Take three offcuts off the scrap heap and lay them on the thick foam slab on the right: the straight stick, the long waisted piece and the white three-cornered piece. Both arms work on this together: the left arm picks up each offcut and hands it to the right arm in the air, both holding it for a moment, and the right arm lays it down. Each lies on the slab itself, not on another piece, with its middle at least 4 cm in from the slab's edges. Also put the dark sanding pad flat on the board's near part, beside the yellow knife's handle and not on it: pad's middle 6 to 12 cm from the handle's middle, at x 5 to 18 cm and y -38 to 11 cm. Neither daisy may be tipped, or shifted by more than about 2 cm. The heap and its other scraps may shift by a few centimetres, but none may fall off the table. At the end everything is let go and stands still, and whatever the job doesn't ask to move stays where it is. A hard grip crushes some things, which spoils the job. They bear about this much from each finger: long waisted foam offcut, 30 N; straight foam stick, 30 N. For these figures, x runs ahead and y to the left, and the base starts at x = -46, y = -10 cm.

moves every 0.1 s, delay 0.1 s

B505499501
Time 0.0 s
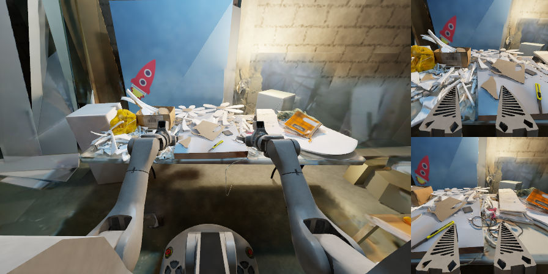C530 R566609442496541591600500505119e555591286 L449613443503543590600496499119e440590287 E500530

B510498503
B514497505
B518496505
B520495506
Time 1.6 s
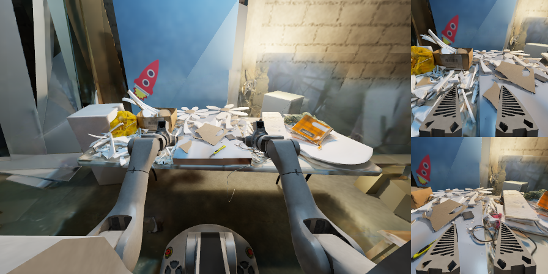C530 R564610441496541591600500505119e552592285 L447614443503543590600496499119e437591287 E500530

B522493507
B521493507
B521493506
B521494506
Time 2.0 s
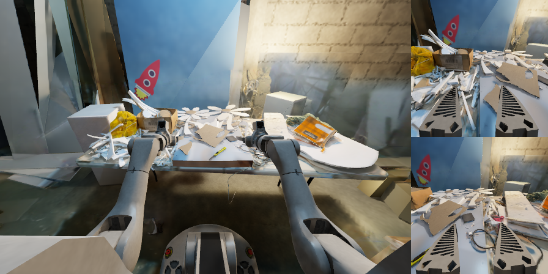C530 R566612441495541591600500505119e555593285 L449615441502543590600496499119e440593285 E500530

B521494506
B521494506
B521494506
B521494506
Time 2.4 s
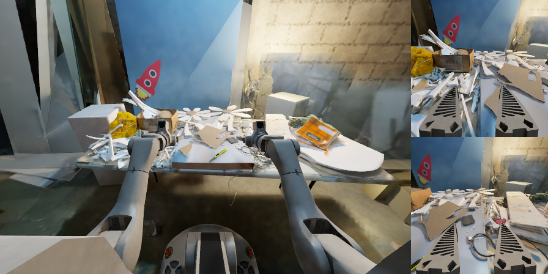C530 R562608439497541591600500504119e550590283 L446612441503543590600496498119e435589285 E500530

B521493506
B521493506
B521493506
B521493506
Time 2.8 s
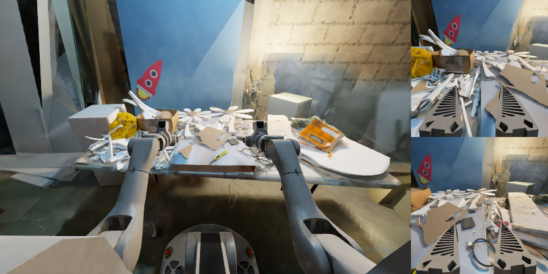C531 R563616441496541591600500505119e553597285 L447619441502543590600496499119e438597285 E500530

B521494506
B521494506
B521494506
B521494506
